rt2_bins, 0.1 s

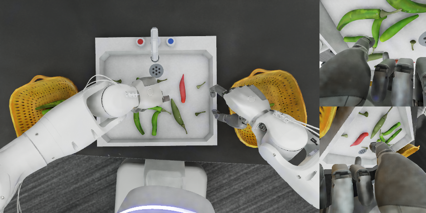R 433 -159 135, -3 37 -93, -100 -8 0, 36, tips -48 -72 198, -45 -114 196, -24 -75 101, -4 -76 95, 16 -83 86. L 434 28 59, -6 1 -100, 54 -84 -4, 36, tips -47 71 200, -45 114 199, -21 73 101, -1 75 98, 17 80 87. Camera 435 -1 856, -2 1 -100, 1 -100 -1

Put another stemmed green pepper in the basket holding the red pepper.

0 128 128 128 128 128 128 153 128 128 128 128 128 128 128 128 128 128 128 128 128 128 128 117 110 126 121 134 120 154 128 128 128 128 128 128 128 128 128 128 128 128 128 128 128
